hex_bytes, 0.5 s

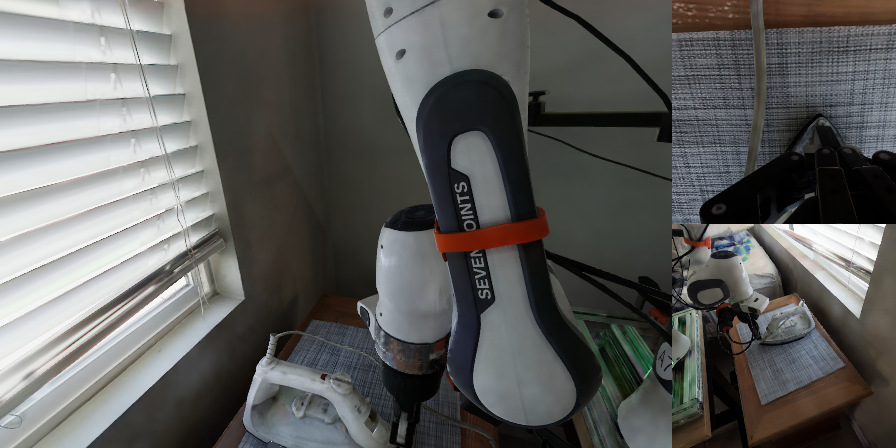R 70 467 313, -2 100 2, -34 1 -94, 0. Camera 516, -3 39 92, 100 6 0

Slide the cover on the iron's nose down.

7F38047FE8097FE801FFB
